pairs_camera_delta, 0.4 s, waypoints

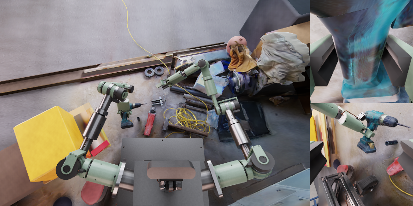R 37 -112 1226, -78 41 47, 52 3 85, 71. L -251 110 1441, -2 68 73, 100 6 -3, 42. Camera 1491, 1 -36 -93

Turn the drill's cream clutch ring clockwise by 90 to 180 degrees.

R: position x=+0 y=+0 z=+0 grip=+1 | L: position x=+71 y=-79 z=-48 rotation rx=+22.3 ry=+13.6 rz=+3.7 grip=-42
